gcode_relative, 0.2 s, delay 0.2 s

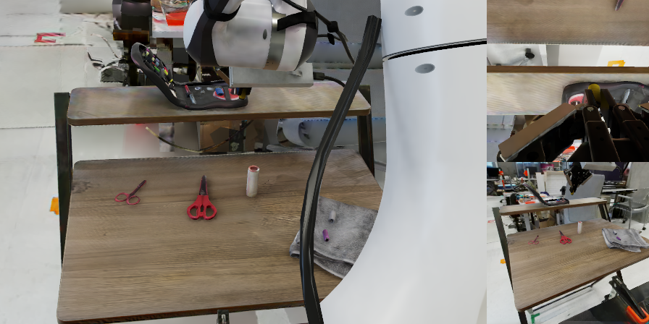R 760 87 214, 51 7 -86, -10 100 2, 11. Camera -254 204 704, 83 -10 -54, -9 -99 5

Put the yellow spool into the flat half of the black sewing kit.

G91 G1 X15.9 Y8.9 Z0.7 A0.0 B0.0 C0.0 S0.4
